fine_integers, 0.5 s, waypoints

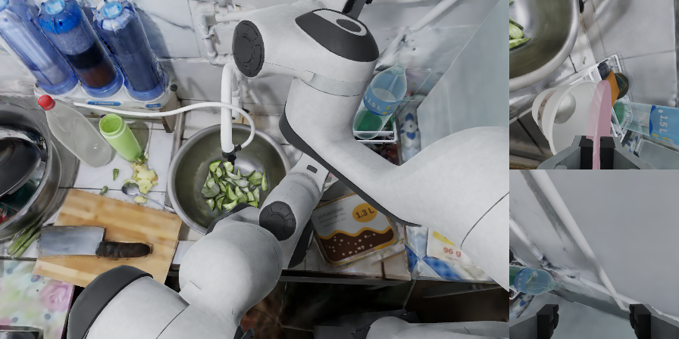R 568 -305 507, 37 -82 -44, 25 -36 90, 60. L 437 -234 173, 48 -57 -67, 43 -51 74, 5. Camera 156 14 1009, 36 -12 -93, -31 -95 0
56799,-30472,50700,19662,5086,2235,5997,43718,-23402,17307,21894,8007,3625,542

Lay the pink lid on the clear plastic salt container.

56752,-30489,50667,19661,5080,2234,5968,43047,-22538,13915,21872,8041,3572,585
